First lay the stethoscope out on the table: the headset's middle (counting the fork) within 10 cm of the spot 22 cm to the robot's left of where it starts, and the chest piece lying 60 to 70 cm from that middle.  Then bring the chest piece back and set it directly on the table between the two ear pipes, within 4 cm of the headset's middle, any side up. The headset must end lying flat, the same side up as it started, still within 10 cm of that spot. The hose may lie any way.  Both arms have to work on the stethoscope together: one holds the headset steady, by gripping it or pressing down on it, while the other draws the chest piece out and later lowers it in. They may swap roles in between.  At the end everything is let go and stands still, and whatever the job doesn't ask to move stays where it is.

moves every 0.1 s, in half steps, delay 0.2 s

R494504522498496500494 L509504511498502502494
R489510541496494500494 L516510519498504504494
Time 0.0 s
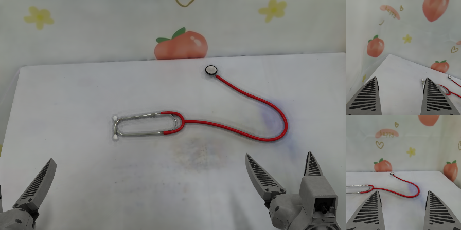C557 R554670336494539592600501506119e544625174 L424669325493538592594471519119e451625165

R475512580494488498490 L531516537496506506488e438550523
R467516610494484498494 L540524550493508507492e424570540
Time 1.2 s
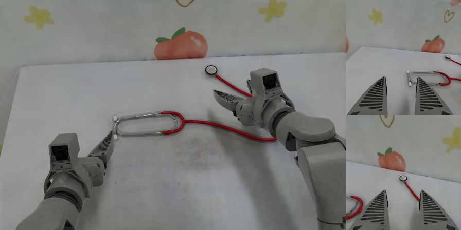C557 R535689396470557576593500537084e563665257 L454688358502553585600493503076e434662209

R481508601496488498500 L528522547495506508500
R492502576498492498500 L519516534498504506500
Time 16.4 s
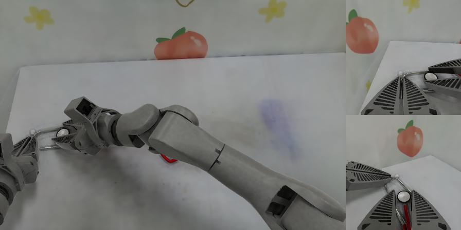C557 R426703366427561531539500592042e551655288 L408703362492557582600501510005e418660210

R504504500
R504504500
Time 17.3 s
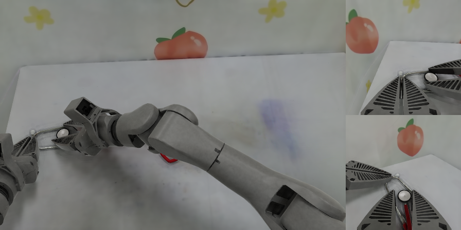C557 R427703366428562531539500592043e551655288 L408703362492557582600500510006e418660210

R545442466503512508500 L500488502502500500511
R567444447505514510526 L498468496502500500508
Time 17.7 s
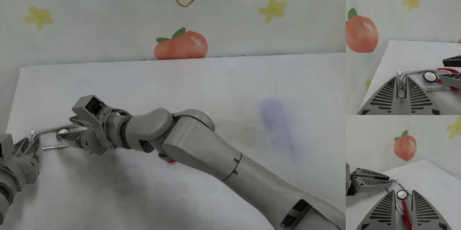C557 R434692363428558538546499589049e557658281 L409702362492558581600500510022e418660210

R574470436501512510500 L505420438508498503500
R554478450501510508500 L505436438506498501540
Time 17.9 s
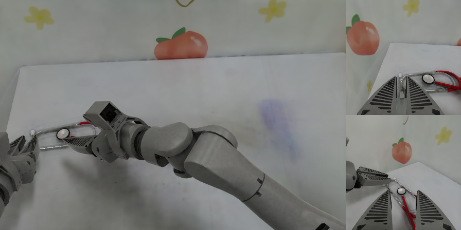C557 R444685357428553545552499585068e565662270 L409695358492556582600500509023e418659207

R537486461501506506500 L506456448504500500540
R516488479 L502476472502500500530
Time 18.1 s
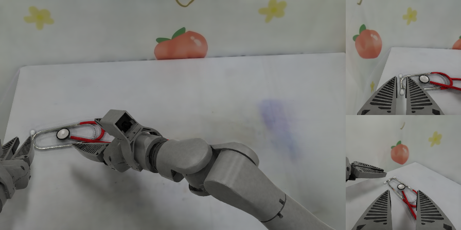C557 R449683353428552547555499584069e569663265 L409689353491554583599501510032e420657202

R503490492 L501490490502500500512
R496488500 L498494500502500500506
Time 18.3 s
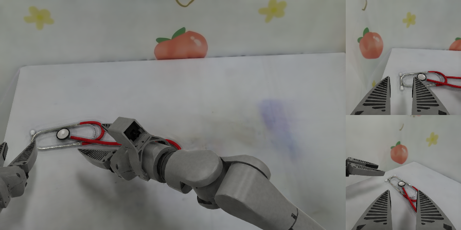C557 R453683350429551548556500583069e572663260 L410686348492554584600500510064e421655198

R496488500 L498492504
R496488500 L498492504
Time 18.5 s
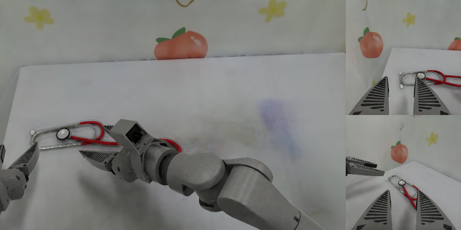C557 R453683350429551548556500583069e572663259 L410686348492554584600500510069e421655197

R496488500 L498492504
R498492500 L498492504
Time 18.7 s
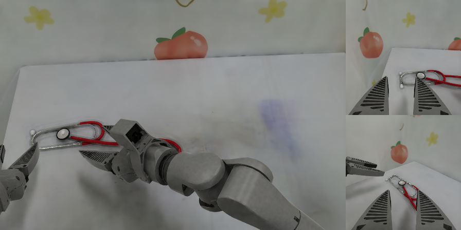C557 R453683350429551548556500583069e572663259 L410686348492554584600500510069e421655196

R498496500 L498494504
L498494502
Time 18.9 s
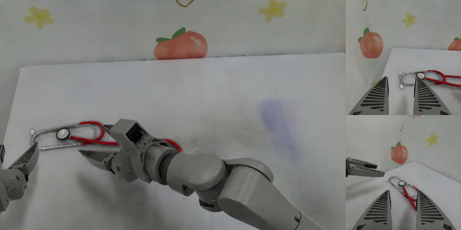C557 R453682350428550549556500583069e572663259 L410686348492554584600500510069e421655196

L498496502
hold
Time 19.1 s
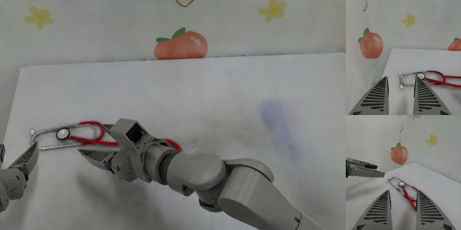C557 R453682350428550549556500583069e572663259 L410686348492553584600500510069e421655197

hold
hold
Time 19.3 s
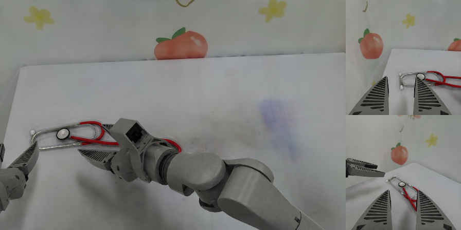C557 R453682350428550549556500583069e572663259 L410685348492553584600500510069e421655197

hold
hold
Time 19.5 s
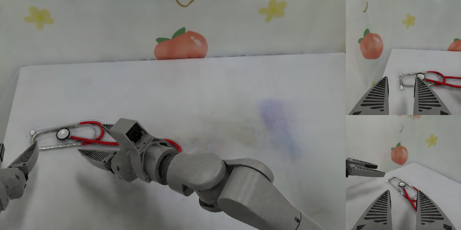C557 R453682350428550549556500583069e572663259 L410685348492553584600500510069e421655197

hold
hold
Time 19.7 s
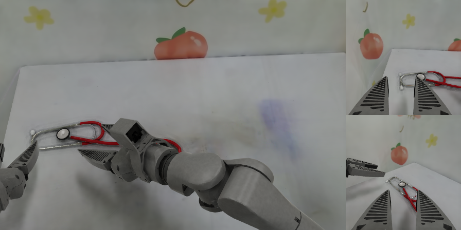C557 R453682350428550549556500583069e572663259 L410685348492553584600500510069e421655197

hold
hold
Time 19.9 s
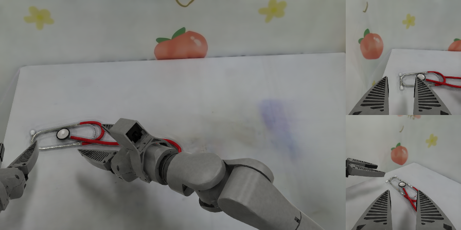C557 R453682350428550549556500583069e572663259 L410685348492553584600500510069e421655197

hold
hold
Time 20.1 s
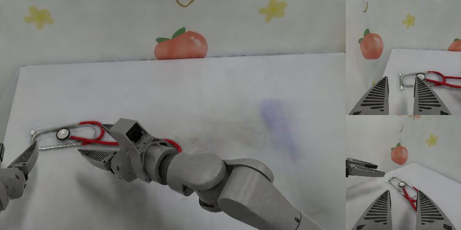C557 R453682350428550549556500583069e572663259 L410685348492553584600500510069e421655197

hold
hold
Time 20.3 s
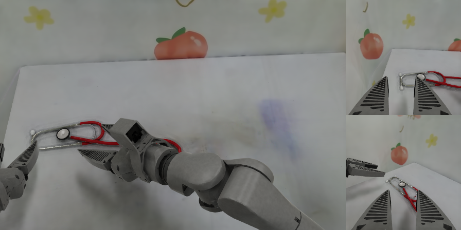C557 R453682350428550549556500583069e572663259 L410685348492553584600500510069e421655197

done
